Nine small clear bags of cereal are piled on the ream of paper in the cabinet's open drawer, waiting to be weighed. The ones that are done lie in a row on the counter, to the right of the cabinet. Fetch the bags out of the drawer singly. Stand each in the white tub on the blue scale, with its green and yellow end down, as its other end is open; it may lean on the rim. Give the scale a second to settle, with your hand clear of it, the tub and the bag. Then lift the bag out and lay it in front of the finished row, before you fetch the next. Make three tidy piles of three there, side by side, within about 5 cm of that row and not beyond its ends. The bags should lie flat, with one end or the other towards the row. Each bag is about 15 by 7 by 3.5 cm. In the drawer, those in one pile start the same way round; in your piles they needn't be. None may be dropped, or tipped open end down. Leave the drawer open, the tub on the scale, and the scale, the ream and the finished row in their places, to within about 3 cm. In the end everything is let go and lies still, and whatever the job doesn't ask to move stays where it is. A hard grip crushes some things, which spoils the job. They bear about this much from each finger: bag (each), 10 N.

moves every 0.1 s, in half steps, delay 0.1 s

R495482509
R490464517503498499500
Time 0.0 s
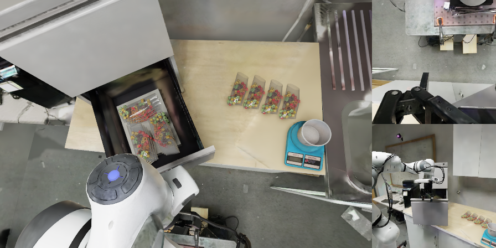C574 R477647219505595468401509511088e447580126

R478460543504494500500
R465460565507490499500
R466472561504492500500
R462484571505490503500
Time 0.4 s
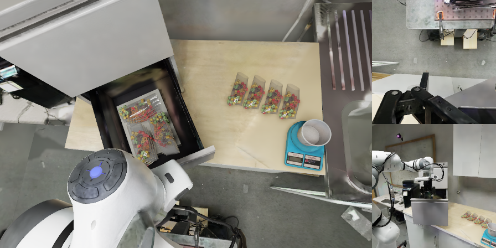C574 R474642224508596472401510508088e447580128

R461494581507490504500
R464496585510490503500
R462500591510488503493
R461502597511486504493
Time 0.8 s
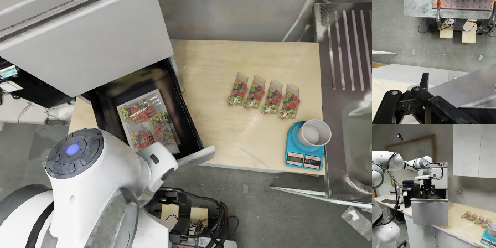C574 R469642235509597476401510503087e447579134

R465502591510488506495
R466506593510486506500
R466510598512484507500
R469510592512484507500
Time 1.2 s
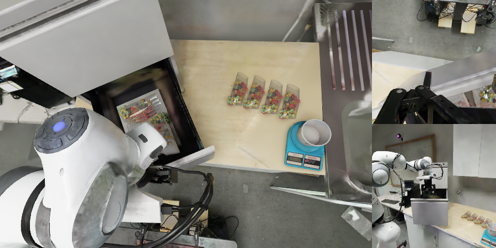C574 R464644247509598482400509497082e447579141

R468512594512482507500
R468514597512480507500
R470514589511480509500
R471520592511480509500
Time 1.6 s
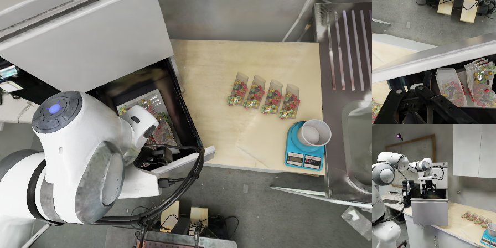C574 R460647259508599488401507489082e447579148

R472524594513480510500
R475524589513480510500
R476532587513480510500
R477538590515478511500
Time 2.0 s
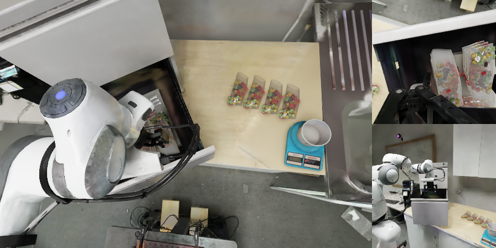C574 R457652271506600495402505480082e448580154

R479536582513480510500
R480546580515480511500
R483548575514480512500
R484548569512480511500
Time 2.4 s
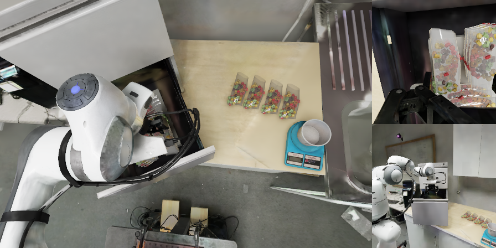C574 R454659282502600502404503472082e448582160

R490534550509486508500
R496532535506490506500
R498530524506494506500
R498530520506494506500
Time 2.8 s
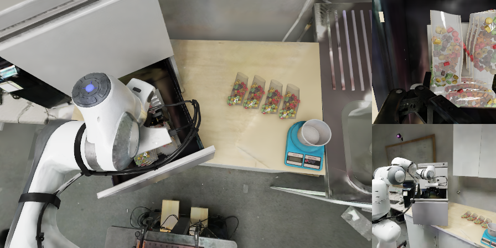C574 R453665287500600505406501467082e448583165

R498530515504494505500
R500526512504496505500
R500522509504496505500
R500520509504496505500
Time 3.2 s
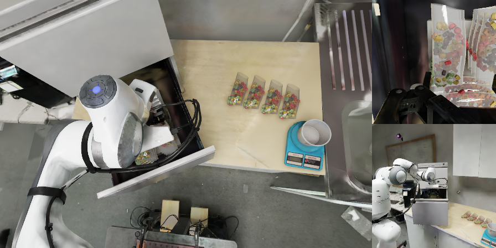C574 R452669289499600506406501465082e448584167

R500520509504496505500
R500520509504496505500
R501516507504496505500
R502510505
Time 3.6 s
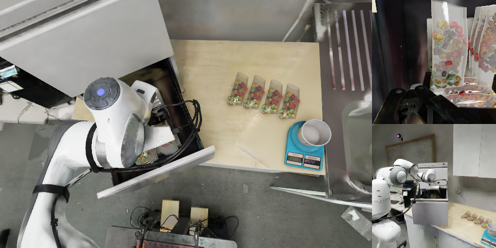C574 R452672290499600506407501464082e448584167

R502504505
R502500505
R500500504
hold
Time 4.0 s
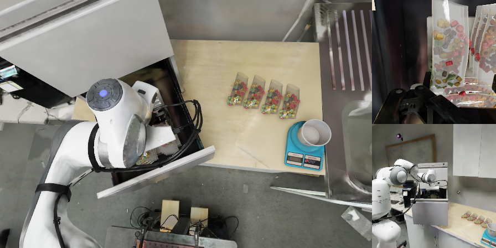C574 R452672290498600507407500464082e448584167

hold
hold
hold
hold
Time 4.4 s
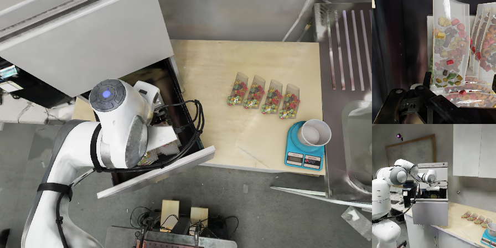C574 R452673290497600508407500463082e448584167

hold
R503514495
R507530492
R510544490
R513550489
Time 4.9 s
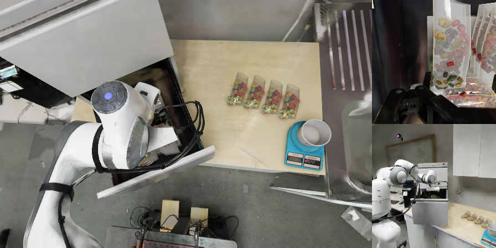C574 R453676290497600508407500463082e448584168

R515552490
R514552492
R510552494
R505550498
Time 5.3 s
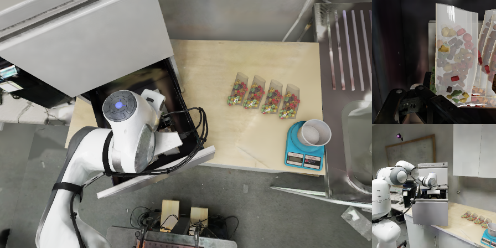C574 R455683288497600508407500463082e448584168

R502546501
R501542503
R500536504
R500532504
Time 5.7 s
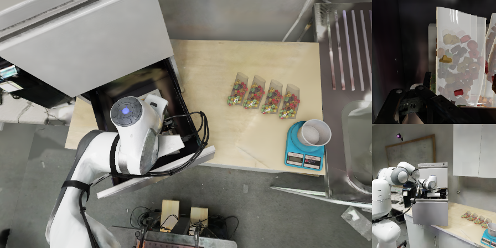C574 R455690288497600508407500463082e449585170

R500528504
R500524504
R500518504
R500514504
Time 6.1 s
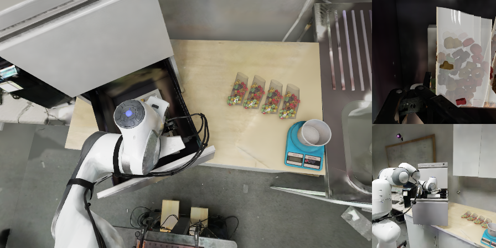C574 R455693288497600508407500463082e449585171

R500508504
R500506504
R500502504500500500479
R500502504500500500479
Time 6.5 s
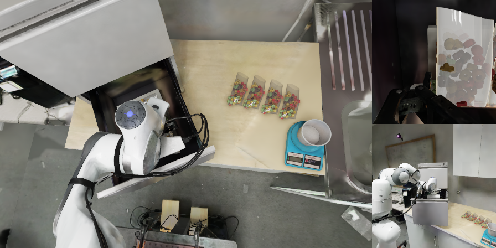C574 R455694288497600508407500463080e449585171

R500502504500500500481
R500502504500500500491
hold
hold
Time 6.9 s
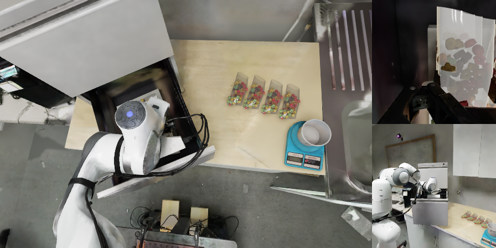C574 R455694288497600508407500463060e449585171

R501488503
R501476503
R501452503
R500432500
R498400495
R500374488
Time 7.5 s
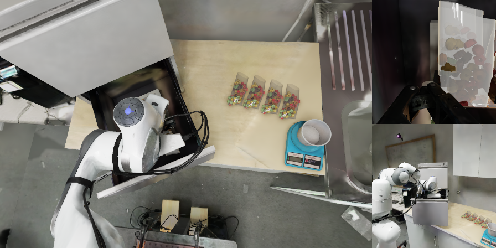C574 R455689290497600509407500463060e449585170

R499396486
R500430484
R501468482
R502490485494502499500
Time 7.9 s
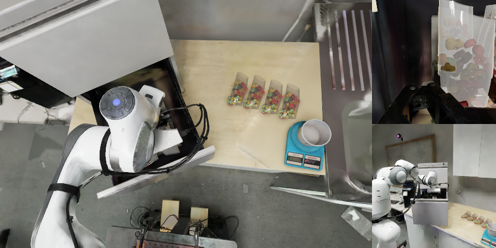C574 R455676290496599510407500463060e449584167

R501496489
R501494494
R503494499
R503494499
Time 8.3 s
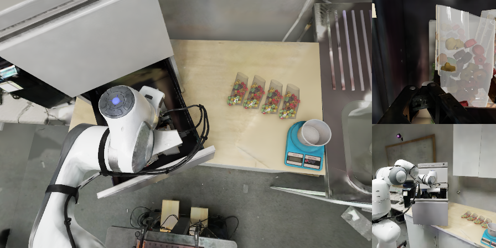C574 R455676288496600507407499463060e449583166

R503496499
hold
hold
hold
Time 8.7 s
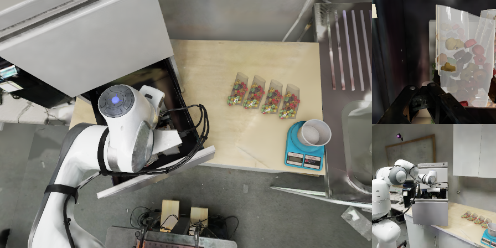C574 R455676288496600507407499464060e449583166

hold
hold
hold
hold
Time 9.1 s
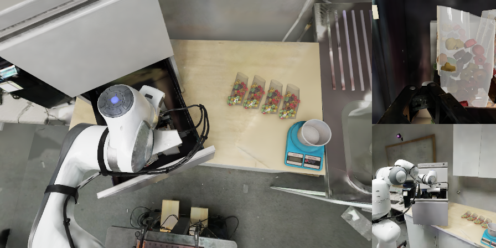C574 R455675288497600508407500464060e449583166

R505464503500498496500
R512428507501494494500
R532398520501486482500
R551384531500478472500
R571396538499470465500
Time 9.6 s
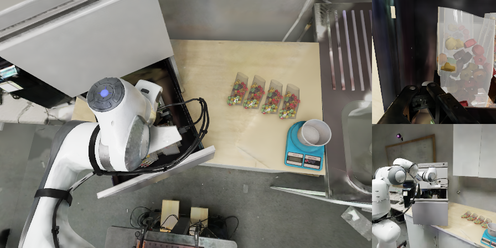C574 R460663289505600508409508460060e448583165

R582414542497466461500
R588440540494464462500
R589460538492464466500
R575478533491470472500
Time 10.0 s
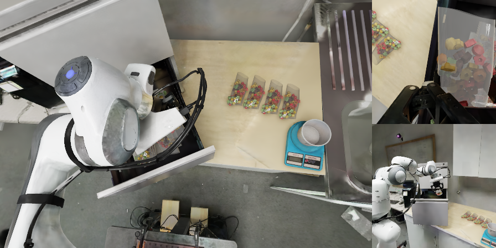C574 R473649292525596509419526447060e449583166

R578486528490470474500
R583488524489470471500
R580488522490472474500
R584492518490472474500
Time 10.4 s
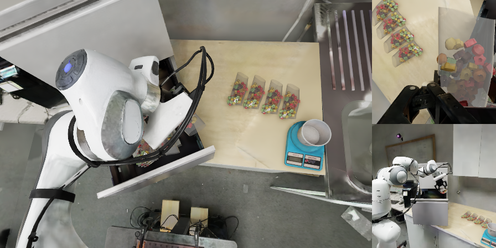C574 R486645293539592509430535437060e449584168

R587496517489470475500
R584500518490472476500
R587508517490470476500
R591514514489470475500
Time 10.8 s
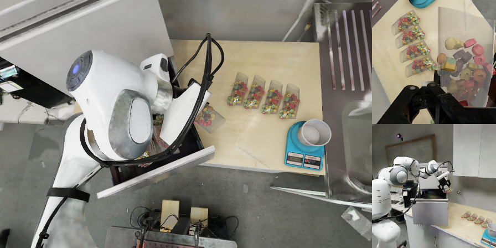C574 R499642293550586509442541429060e450584168

R583518512489472478500
R585522509488472480500
R586524507487472479500
R581524507488474480500
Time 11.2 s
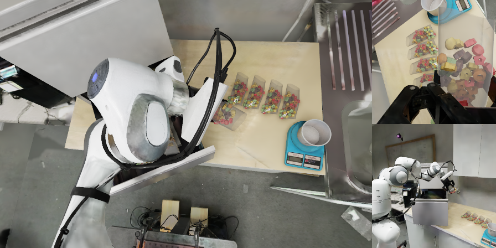C574 R513642293560579509455543422060e452584168

R584526506487474479500
R585528504487474479500
R579528506487474481500
R582532505487474483500
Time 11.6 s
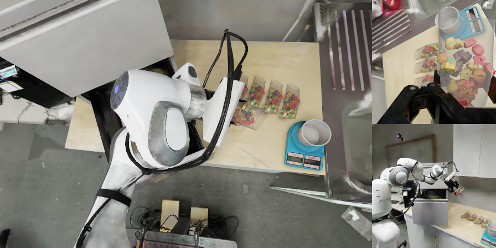C574 R527643291569572510467544416060e454585168

R584532506485474482500
R579532506487476483500
R581534507487476483500
R581534507484476484500
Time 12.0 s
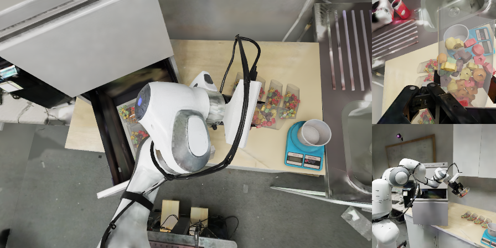C574 R540645290575565512479541411061e456585169

R577534507486478485500
R580536508486478485500
R584538510484478484500
R579540510485480487500
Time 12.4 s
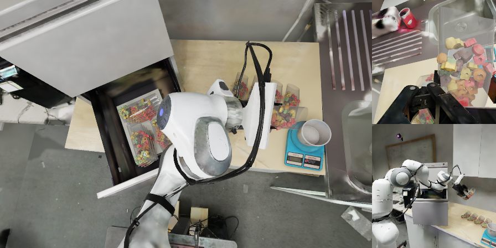C574 R553647289581557513489537408061e458586171

R581542511485480487500
R583542515484480488500
R580538517484480488500
R585538520484482488500
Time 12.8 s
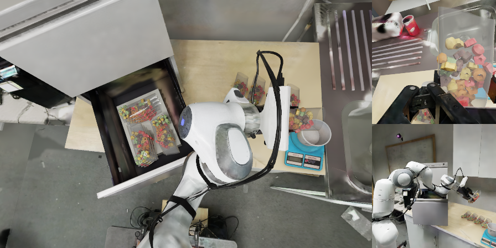C574 R566651287584552515497531405061e462588174

R587538524485482487500
R584538527485482487500
R587542529484482488500
R590544528483482490500
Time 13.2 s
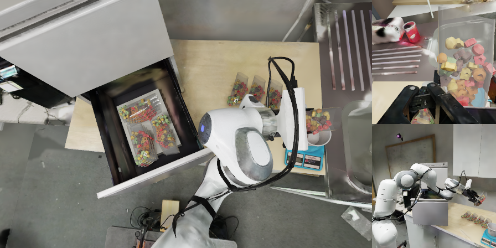C574 R578654286587547516504525403061e466592179

R585544529484482491500
R588546531484482491500
R590548532484484491500
R585546532484484491500
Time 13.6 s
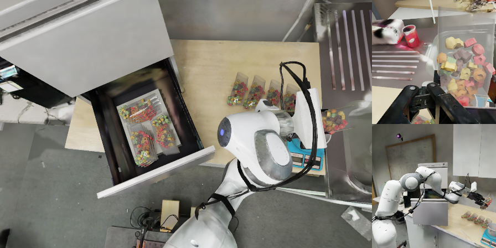C574 R591658287589544516509518402061e471597184

R588550536483484493500
R590554537483482493500
R585552536485484494500
R583562535487484495500
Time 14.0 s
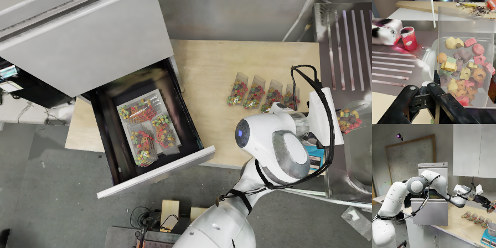C574 R603663288590541517513511402061e478604189

R581570536487484495500
R573572537487484495500
R558586535489486496500
R545598534492488498500
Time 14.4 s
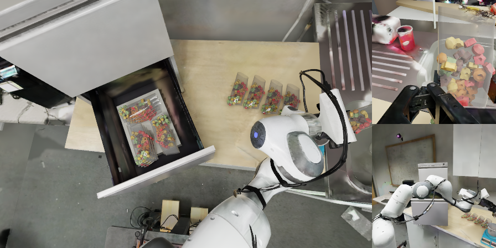C574 R613671289590540517517505402061e484613194

R531584531494488499500
R516584529497490501500
R505582524500492500500
R497586521502492501500
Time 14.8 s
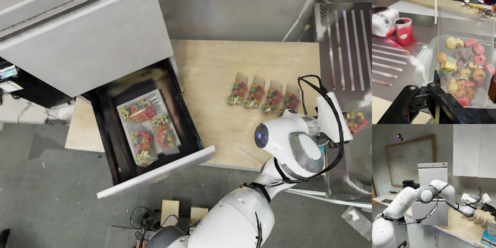C574 R616682290590539518518502402061e488620197

R493590517502492501500
R490592517501494503500
R490592517501494503500
R492570518501494503500
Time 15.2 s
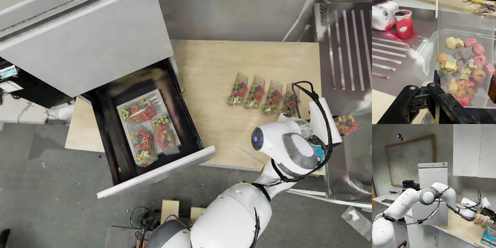C574 R616693291590539518519502402061e488625199

R493564517502494501500
R494560515502494501500
R493556512501494503500
R493556512501494503500
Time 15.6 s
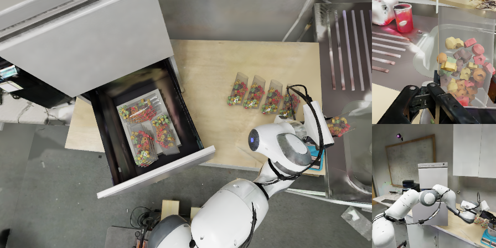C574 R615699291590539518519502402061e488628201

R493554512503494504500
R493550512503494504500
R493546512501494503500
R499540511501494503500
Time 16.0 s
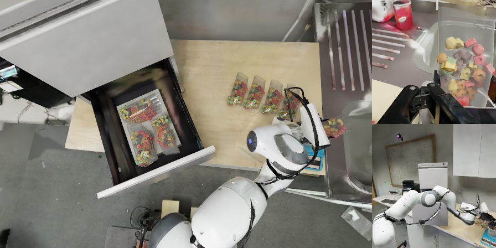C574 R614703291590539518519502402061e489630202

R504538509501494503500
R509536508501494503500
R508534509500494504500
R506532510502492505500
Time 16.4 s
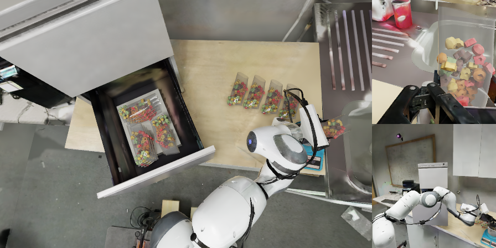C574 R616704291591538518519502402061e489631203

R501530510502492505500
R500528509502494505500
R500528509502494505500
R499528511502494505500
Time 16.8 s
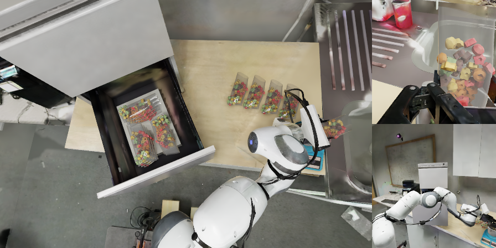C574 R616705291590538519520502402061e490632203

R501526507500496504500
R500518504
R500508504
hold
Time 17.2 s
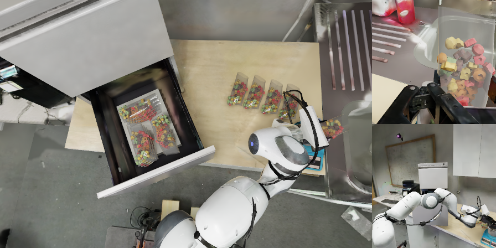C574 R616708292589540521522502402061e490634203

hold
hold
hold
R497502496
